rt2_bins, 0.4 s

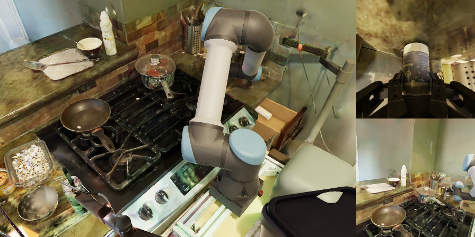R 627 546 268, 64 50 -58, -62 79 0, 40. Camera -534 -210 1052, 52 50 -69, 69 -72 0

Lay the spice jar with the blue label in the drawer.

0 117 121 136 128 128 101 166
